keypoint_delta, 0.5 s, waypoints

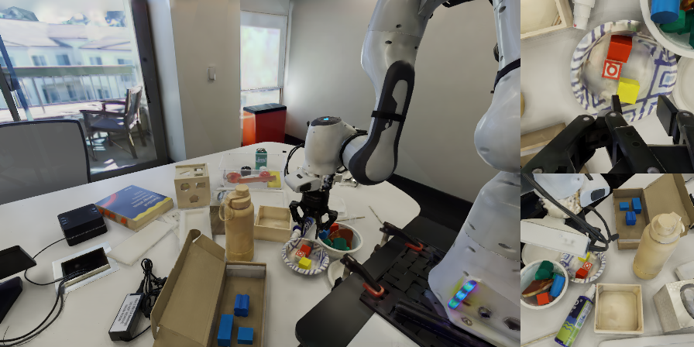R 162 502 596, 0 100 0, 92 0 -39, 39. Camera 631, 1 46 89, 100 -2 0

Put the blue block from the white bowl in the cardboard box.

R559501566498501505501500491
